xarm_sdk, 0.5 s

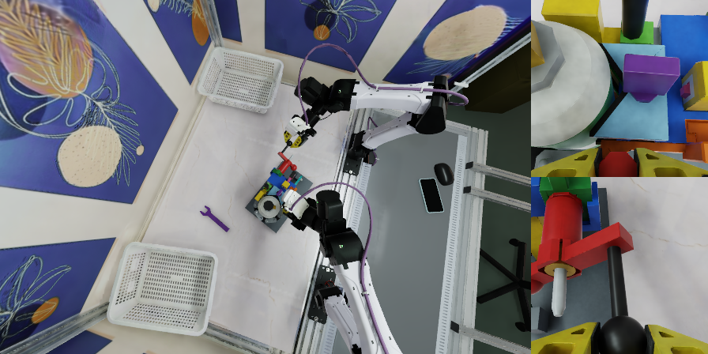R 299 -186 177, 37 71 -60, 89 -45 2, 21. L 241 38 192, 66 -22 -72, -29 -96 3, 17. Camera 293 115 847, 8 -22 -97, -95 -31 -1
right.set_servo_cartesian([298.9, -186.4, 176.9, 178.2, -52.8, 64.9])
right.set_gripper_position(191)
left.set_servo_cartesian([241.4, 37.5, 192.4, 177.7, -43.9, -15.0])
left.set_gripper_position(151)

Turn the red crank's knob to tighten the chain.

right.set_servo_cartesian([291.8, -185.1, 126.7, 178.5, -52.7, 64.3])
right.set_gripper_position(0)
left.set_gripper_position(0)
